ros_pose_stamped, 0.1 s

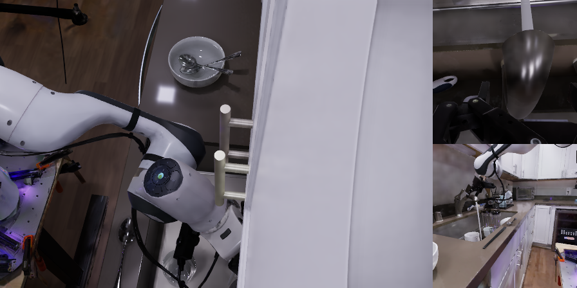R 768 -148 165, 57 -5 -82, 9 100 0, 88. Camera 697 -439 1135, -6 48 -87, 99 12 0
pose: {position: {x: 0.7676, y: -0.1478, z: 0.1652}, orientation: {x: 0.044, y: 0.953, z: -0.013, w: 0.300}}
gripper: {position: 0.0876}

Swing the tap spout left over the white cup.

pose: {position: {x: 0.7639, y: -0.1461, z: 0.1662}, orientation: {x: 0.044, y: 0.953, z: -0.010, w: 0.298}}
